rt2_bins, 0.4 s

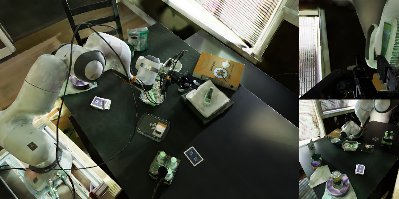R 752 -275 166, 36 -91 -19, -8 17 -98, 24. Camera 82 -510 1086, 40 34 -85, 64 -76 0

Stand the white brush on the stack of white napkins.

0 128 128 128 128 127 128 185
